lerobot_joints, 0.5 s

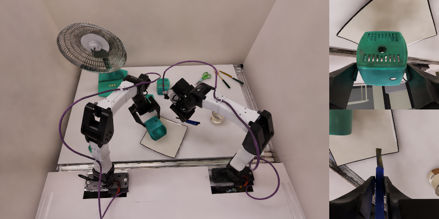R joints 43 93 85 -62 -1 -6, 245 -73 178, 23 26 -94, 77 -64 1, 13. L joints -27 108 92 -72 15 -55, 267 88 139, -10 -23 -97, 46 -87 16, 78. Camera -210 42 964, 55 -3 -84, -5 -100 0
{"right_j1.pos": 43.3, "right_j2.pos": 93.5, "right_j3.pos": 85.2, "right_j4.pos": -61.8, "right_j5.pos": -1.4, "right_j6.pos": -6.1, "right_grip.pos": 16, "left_j1.pos": -27.3, "left_j2.pos": 108.2, "left_j3.pos": 91.5, "left_j4.pos": -72.4, "left_j5.pos": 15.4, "left_j6.pos": -54.8, "left_grip.pos": 94}

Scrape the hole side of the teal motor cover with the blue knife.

{"right_j1.pos": 37.5, "right_j2.pos": 96.6, "right_j3.pos": 81.2, "right_j4.pos": -47.6, "right_j5.pos": -8.1, "right_j6.pos": -15.2, "right_grip.pos": 0, "left_j1.pos": -20.6, "left_j2.pos": 101.9, "left_j3.pos": 98.4, "left_j4.pos": -82.4, "left_j5.pos": 5.8, "left_j6.pos": -23.2, "left_grip.pos": 66}
